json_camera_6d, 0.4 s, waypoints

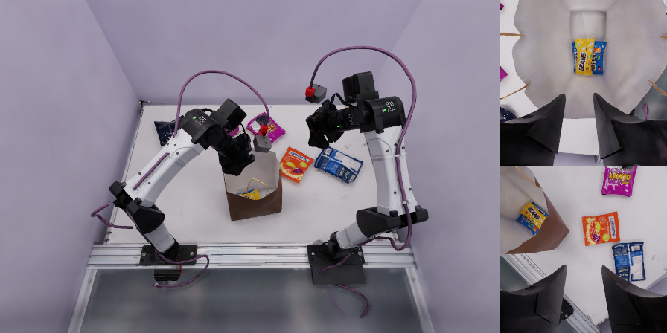R 199 -91 753, -50 1 87, 65 -65 38, 49. L -40 -1 785, 47 38 80, 16 85 -50, 41. Camera 969, 1 -49 -87
{"right": {"position": [0.199, -0.091, 0.753], "rotation": [-0.572, -0.757, -0.317, 0.654, -0.654, 0.382], "gripper": 0.049}, "left": {"position": [-0.040, -0.001, 0.785], "rotation": [0.869, -0.361, -0.339, 0.161, 0.853, -0.496], "gripper": 0.041}}

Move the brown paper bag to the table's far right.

{"right": {"position": [0.185, -0.080, 0.756], "rotation": [-0.501, -0.804, -0.319, 0.735, -0.590, 0.335], "gripper": 0.049}, "left": {"position": [-0.070, -0.026, 0.732], "rotation": [0.725, -0.488, -0.486, 0.236, 0.839, -0.491], "gripper": 0.054}}
